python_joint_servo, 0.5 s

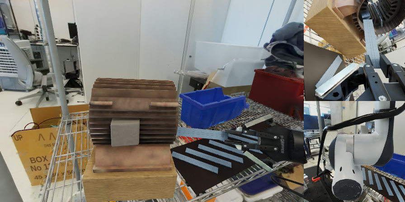R joints -22 35 11 -141 115 108 -59, 509 131 136, 60 78 -19, 48 -17 86, 22. Camera 267 423 365, 87 -27 -42, -26 -96 7
arm.servo_j([-0.380, 0.602, 0.193, -2.467, 2.000, 1.893, -1.033])
arm.gripper.move(0.022)

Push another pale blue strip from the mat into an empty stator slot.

arm.servo_j([-0.379, 0.581, 0.194, -2.475, 2.004, 1.892, -1.028])
arm.gripper.move(0.000)
